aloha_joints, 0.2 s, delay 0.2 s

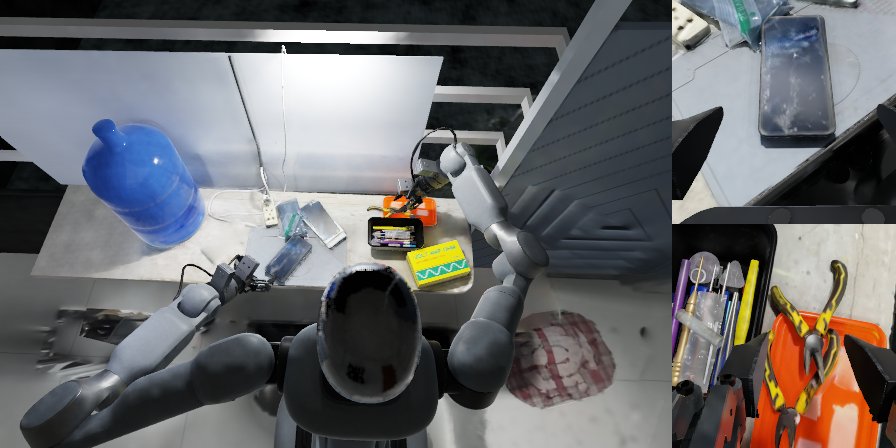R joints 3 59 -35 52 6 -4 -81, 596 -141 90, -5 50 -87, 99 13 2, 51. L joints -32 21 100 -130 -54 15 7, 334 290 119, 60 -39 -70, -56 -83 -2, 97. Camera -93 31 1272, 46 3 -89, 4 -100 -1
[-0.556, 0.359, 1.750, -2.267, -0.936, 0.258, 0.124, 0.99, 0.061, 1.023, -0.603, 0.910, 0.113, -0.071, -1.414, 0.52]

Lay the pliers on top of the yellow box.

[-0.556, 0.359, 1.750, -2.267, -0.936, 0.258, 0.124, 1.00, 0.129, 1.097, -0.687, 0.774, 0.134, 0.008, -1.439, 0.50]
